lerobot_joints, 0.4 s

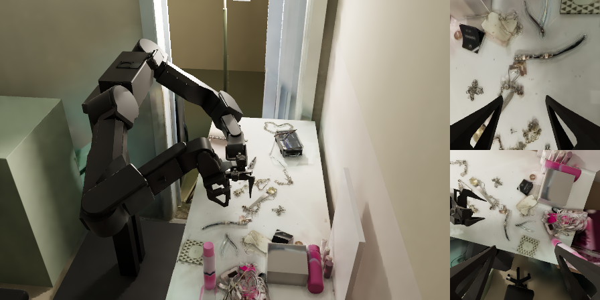R joints -32 69 29 -125 -70 -28 87, 358 -338 237, 32 9 -94, 25 -97 0, 99. L joints 53 -7 -77 79 43 -20 -58, 403 -138 58, 13 -47 -87, -99 -1 -14, 72. Camera 455 -1309 1062, -8 82 -56, 100 9 0
{"right_j1.pos": -32.2, "right_j2.pos": 68.7, "right_j3.pos": 28.9, "right_j4.pos": -124.6, "right_j5.pos": -70.1, "right_j6.pos": -28.1, "right_j7.pos": 86.6, "right_grip.pos": 99, "left_j1.pos": 52.6, "left_j2.pos": -7.2, "left_j3.pos": -77.5, "left_j4.pos": 79.5, "left_j5.pos": 43.3, "left_j6.pos": -20.1, "left_j7.pos": -58.0, "left_grip.pos": 72}

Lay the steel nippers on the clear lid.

{"right_j1.pos": -32.2, "right_j2.pos": 68.7, "right_j3.pos": 28.9, "right_j4.pos": -124.6, "right_j5.pos": -70.1, "right_j6.pos": -28.1, "right_j7.pos": 86.6, "right_grip.pos": 99, "left_j1.pos": 49.5, "left_j2.pos": -1.2, "left_j3.pos": -76.6, "left_j4.pos": 77.1, "left_j5.pos": 42.1, "left_j6.pos": -13.9, "left_j7.pos": -56.8, "left_grip.pos": 72}
